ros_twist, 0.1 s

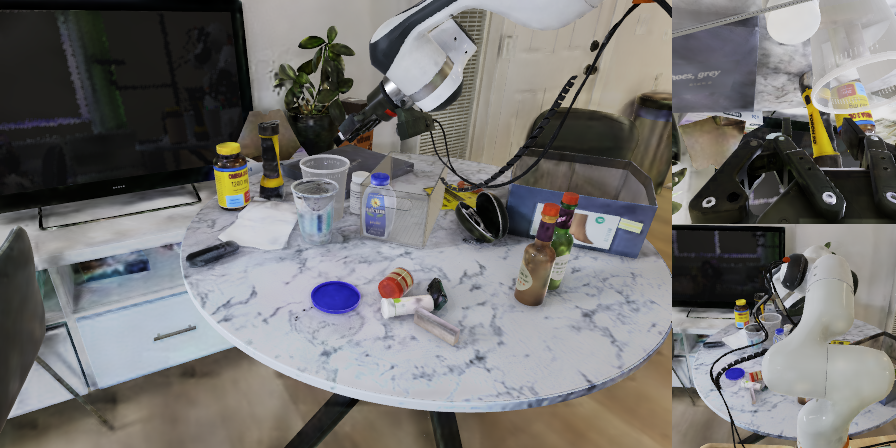R 891 -37 181, 66 26 -70, -28 95 9, 51. Camera 152 596 460, 69 -56 -46, -63 -77 1

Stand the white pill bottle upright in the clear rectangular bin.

twist: {linear: {x: -0.038, y: -0.039, z: -0.002}, angular: {x: -0.37, y: 0.58, z: 0.24}}
gripper: {position: 0.057}
